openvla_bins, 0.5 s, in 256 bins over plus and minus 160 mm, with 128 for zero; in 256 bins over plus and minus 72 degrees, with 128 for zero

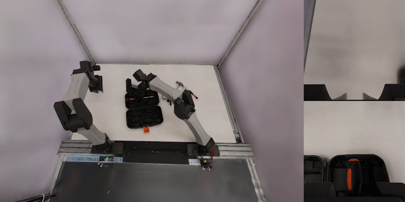R -107 -22 909, -61 44 66, -13 -88 46, 18. L -359 -62 859, -4 11 99, 99 -11 6, 30. Camera 843, 0 -49 -87

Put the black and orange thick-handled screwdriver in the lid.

125 133 137 130 129 126 0 128 128 128 128 128 128 104
